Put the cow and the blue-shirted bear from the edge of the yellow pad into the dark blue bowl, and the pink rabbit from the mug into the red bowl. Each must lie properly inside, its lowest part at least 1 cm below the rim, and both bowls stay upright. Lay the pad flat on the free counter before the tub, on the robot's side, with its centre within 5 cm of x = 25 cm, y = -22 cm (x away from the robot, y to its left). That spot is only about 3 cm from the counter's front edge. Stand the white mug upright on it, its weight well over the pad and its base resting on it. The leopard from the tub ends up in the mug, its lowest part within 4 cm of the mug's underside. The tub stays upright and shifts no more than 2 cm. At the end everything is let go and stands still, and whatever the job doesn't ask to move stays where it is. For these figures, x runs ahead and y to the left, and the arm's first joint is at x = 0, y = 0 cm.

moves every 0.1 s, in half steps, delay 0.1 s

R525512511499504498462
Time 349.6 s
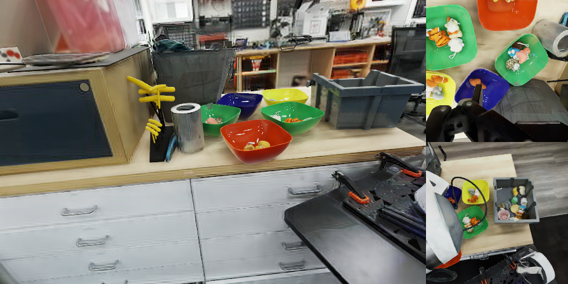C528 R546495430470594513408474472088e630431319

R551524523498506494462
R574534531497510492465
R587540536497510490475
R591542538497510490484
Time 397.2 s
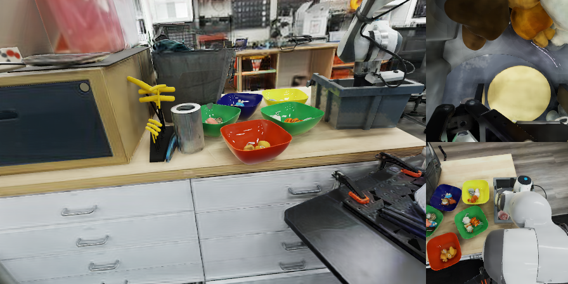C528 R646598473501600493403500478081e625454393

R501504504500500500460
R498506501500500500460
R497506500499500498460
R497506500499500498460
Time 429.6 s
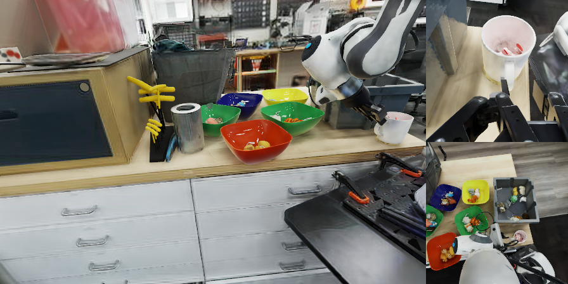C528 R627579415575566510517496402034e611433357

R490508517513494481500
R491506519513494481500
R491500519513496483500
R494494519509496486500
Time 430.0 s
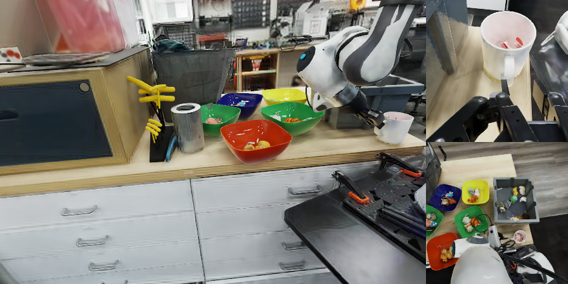C528 R626582414577562512518497402034e608434361

R495490521509496489500
R496488522509496489500
R498488521509496489500
R494492516507498493500
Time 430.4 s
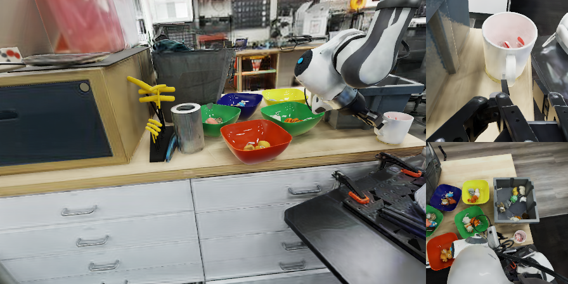C528 R626581415579560514518499402034e606435362

R495496511504498495500
R498500504
hold
hold
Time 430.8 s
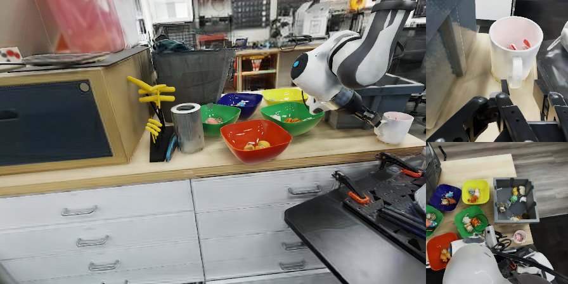C528 R625581417580557516519500402034e605436363

hold
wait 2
R527514503500502500500
R552530507498506501500
R551530505498506501500
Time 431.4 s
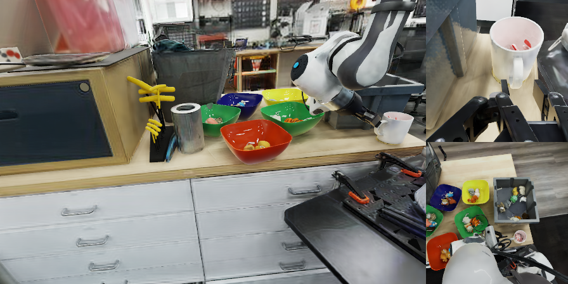C528 R627581417581556517520501402034e605436364

R547534503498506504500
R531534502497504507500
R517528503499502508500
R508524501499502508500
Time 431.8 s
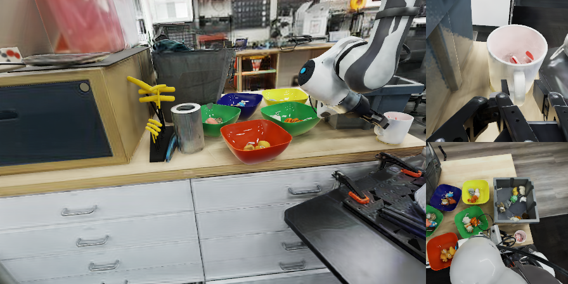C528 R633584418582555515518500402034e605438367

R501520502499502508500
R498518501499502508500
R498516501499502508466
R499516498499502508466
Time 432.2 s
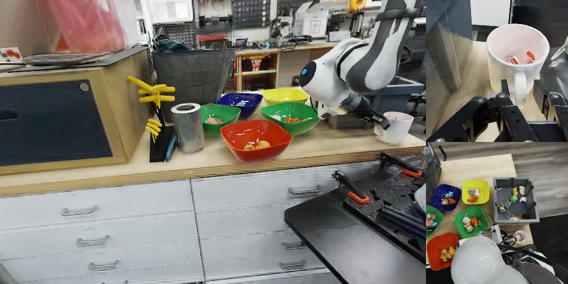C528 R633584418582555515518500402031e605438368

R502512499499502506469
R502508499500502503479
R502506499500500503486
R500506497498500501486
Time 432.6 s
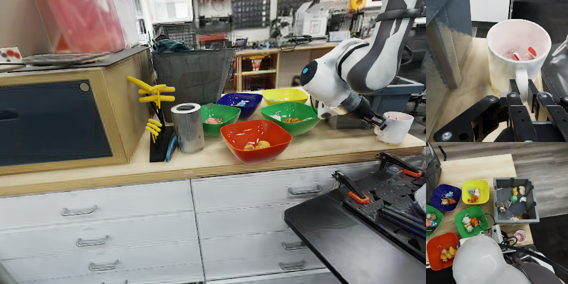C528 R633585418581557514517500401015e606438368

R500506497498500501486
R500506497
R500506497
R500506497
R500506497
R500482497
R500458497
R492422496496500501490
R484386492493498500490
R462374481485494496490
R447370467480490490490
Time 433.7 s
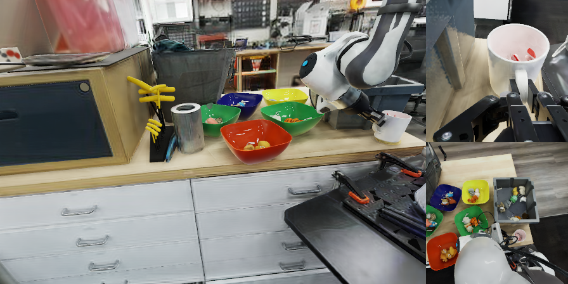C528 R631579420579560512517498401015e608435363

R430382454475486486490
R423396447472484485490
R421408448471484484490
R422412453470484482490
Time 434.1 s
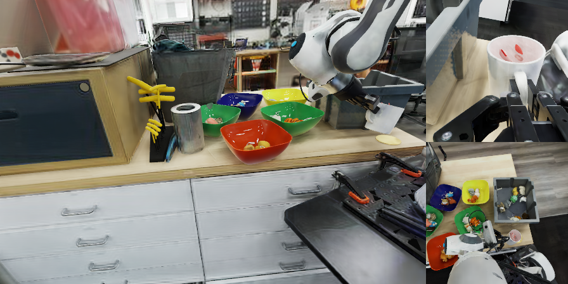C528 R620568415580559511524487404015e610432353

R421414458467486482490
R416420462467486482490
R412428463466486483490
R409434459466486483490
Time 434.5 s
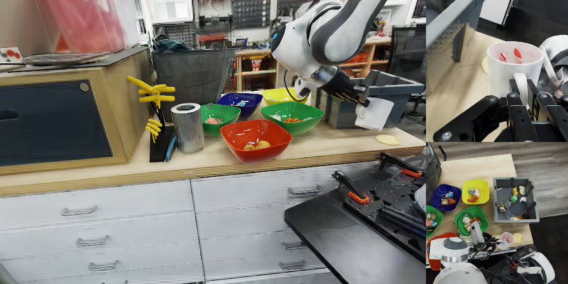C528 R608561412581557510530473409015e608432350

R406448459464486481490
R402458460463486480490
R400466461463488480490
R399470462462488478490
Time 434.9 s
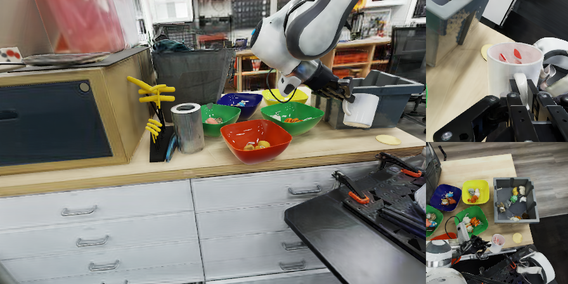C528 R594558409583555509536460416015e603433352

R398472460462488478490
R398474460462488478490
R396472459462488478490
R395470457462488478490
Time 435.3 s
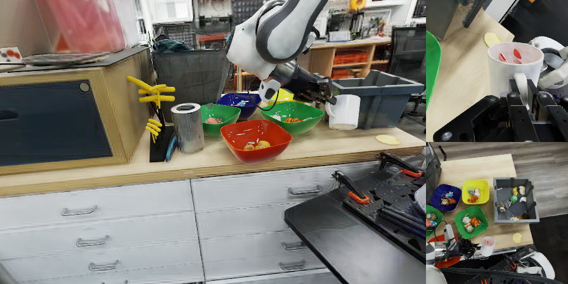C528 R580558407585552508540446425015e593437357

R395468457462488478490
R392468457460488479490
R392466457460488479490
R392466457460488479490
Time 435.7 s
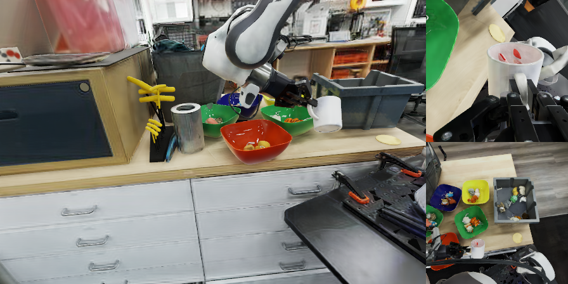C528 R566558405587549507542434437015e584444362

R393466454460488479490
R392464452460488479490
R392464452460488479490
R392466452458488479490
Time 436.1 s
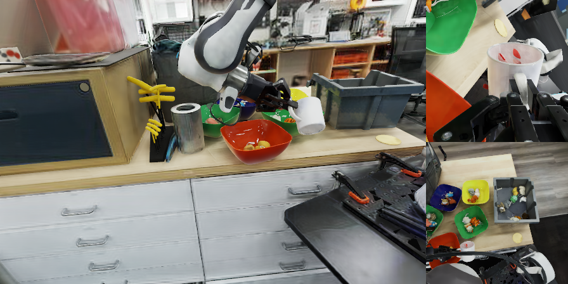C528 R551558403589545507543424450015e574452365

R392468452453486479490
R398476450448486479490
R403482451442484478490
R417488453439482477490
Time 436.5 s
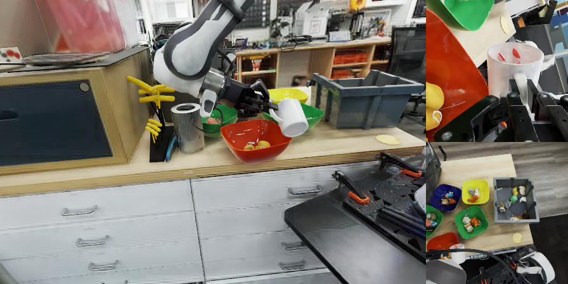C528 R537560401591542507542414470015e565462368

R429494455436482477490
R440496462436480477490e447594511
R447496467438480478490
R449494470437480481490
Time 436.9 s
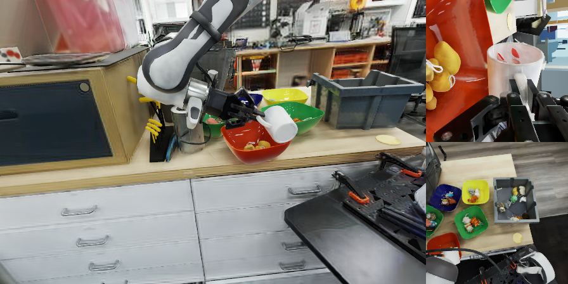C528 R530564398593536505537407497015e558474370

R450498475437480484490
R458490479452486488490
R470480479451486486490
R479472481447484484490
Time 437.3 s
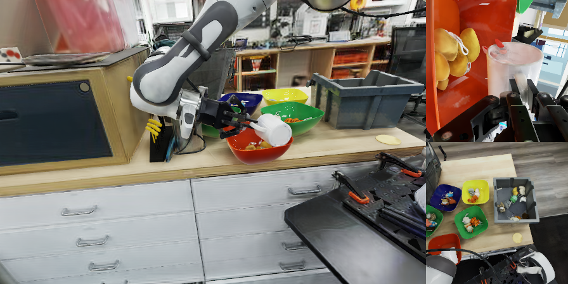C528 R525569398594534505533408522015e554483371

R484466484441482483490
R489466485440482484490
R490464490437482484490
R493464493434484483490
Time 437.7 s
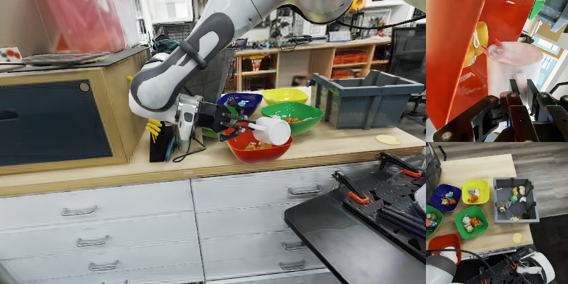C528 R525570399595531506525415546015e552488372

R490462497434484483490
R488462497433484482490
R485464496438486483490
R483466493444488484490
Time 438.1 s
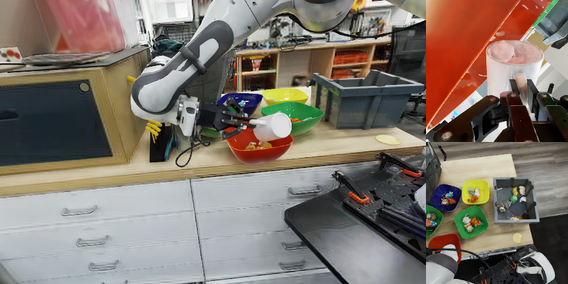C528 R526568402596526505515428568015e552492373

R481468484459492488490
R478470479471494494490
R476468473479496495490
R476466473483496497490
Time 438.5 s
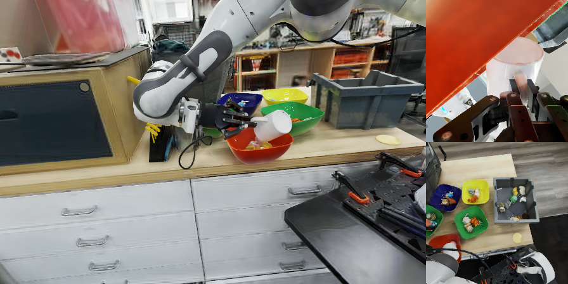C528 R527569403597523504512436576015e551495373

R476464473484496499490
R476464473486496498490
R476466473486496498490
R476466473486496498490
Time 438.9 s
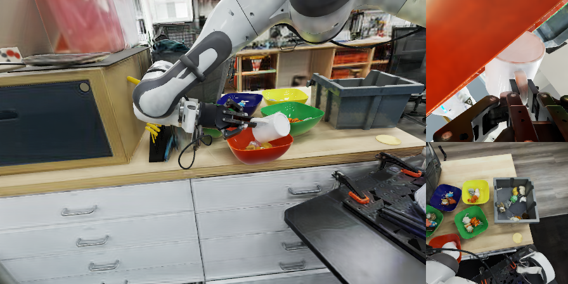C528 R526569403597523504512437577015e551496373

R476466473486496498490
R476466473486496498490
R476466473486496498490
R476466473486496498490
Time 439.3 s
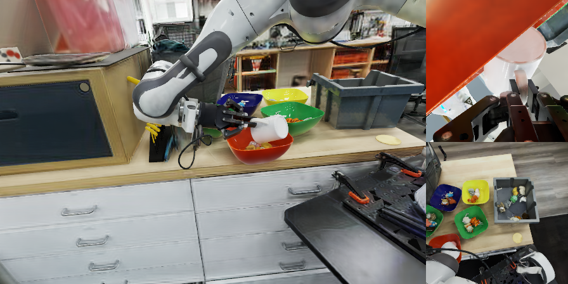C528 R526569403597523504512437577015e551496373

R476466473487496499490
R500500500500500500490
hold
hold
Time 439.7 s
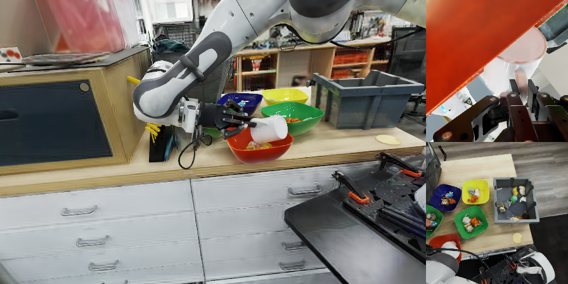C528 R527570405597523504512436576015e551496374

R496488488
R493480480
R489478478
R492478479
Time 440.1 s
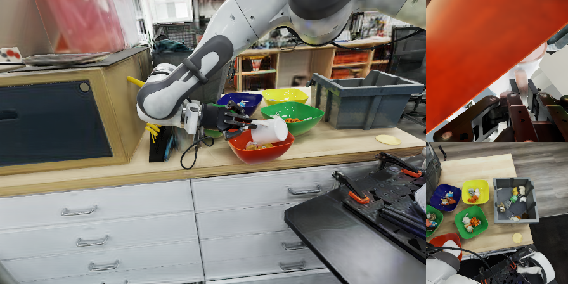C528 R527571405597524504513436576015e551497374

R497478485
R497480490
R498482494
R499486496
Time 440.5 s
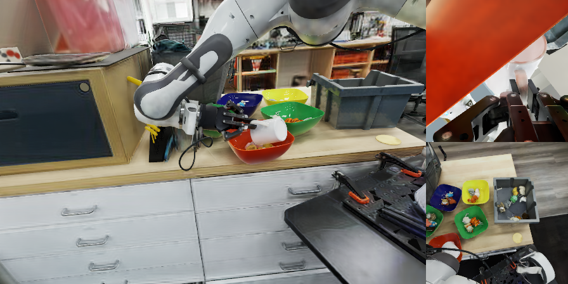C528 R527570404597523504511436576015e551497374

R499490498
R500494500
hold
hold
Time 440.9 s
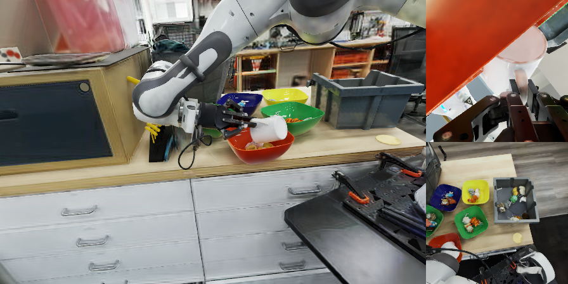C528 R526569403597522504512437577015e551496374

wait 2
R503492493500500503490
R506484484
R511470475500500507490
R517460468503500510490
R528450463508500514490
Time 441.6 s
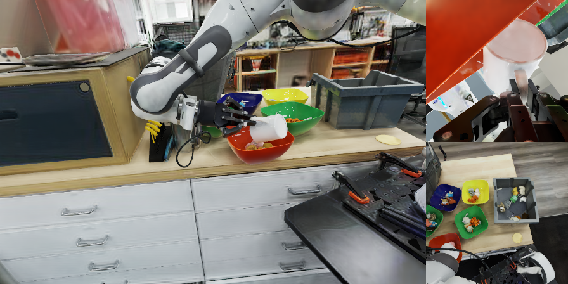C528 R526565400597524503513438578015e553491374

R536446462509500516490e561384527
R542456470508500514490e561396527
R544470476508500511490
R538492485507502510490
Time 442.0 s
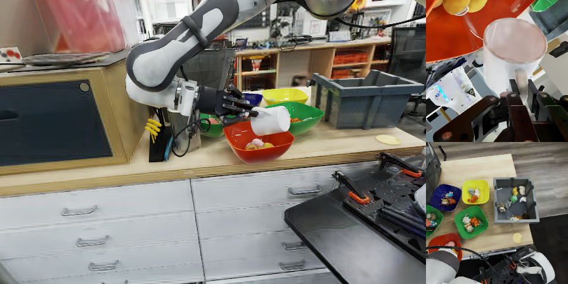C528 R527556396595530503517438577015e557481375

R532506489506500505490
R524516492505500504490
R520518493
R515518494
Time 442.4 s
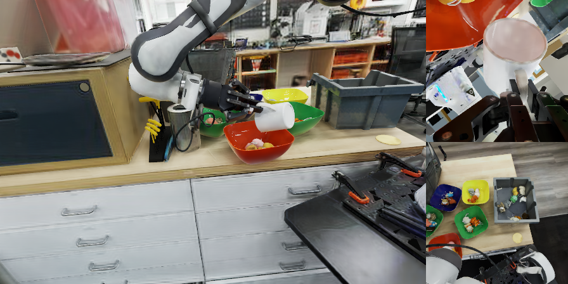C528 R530555395595531504518438576015e560476376

R514516495
R512510496
R509504496
R505500496
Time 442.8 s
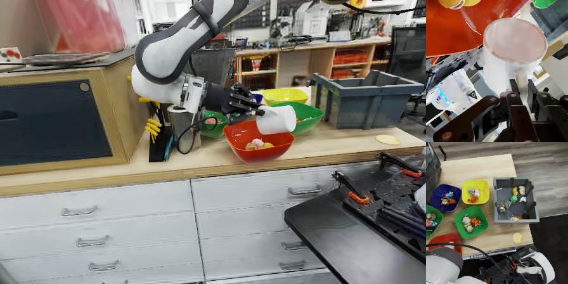C528 R531557395595532504519437575015e561475377

hold
hold
hold
hold
